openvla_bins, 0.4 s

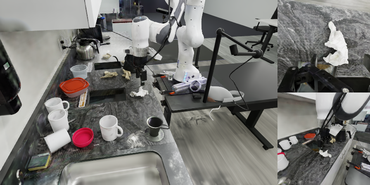R 8 -64 956, 0 83 56, 30 54 -79, 88. Camera 594, -1 -82 -57

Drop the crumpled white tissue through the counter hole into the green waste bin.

125 154 143 128 120 123 255
